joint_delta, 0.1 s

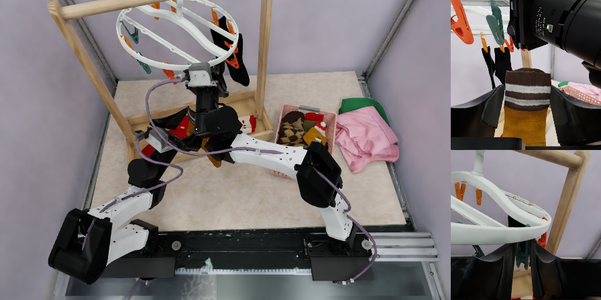R joints 61 119 100 63 56 -51, 394 71 422, 93 -6 37, -13 -98 18, 22. L joints -22 64 17 78 18 -7, 293 132 323, 65 -58 50, -64 -76 -5, 71. Camera -158 16 955, 48 4 -88, 0 -100 -4

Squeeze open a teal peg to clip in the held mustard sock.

R503496500512517483496 L500500500500500500490
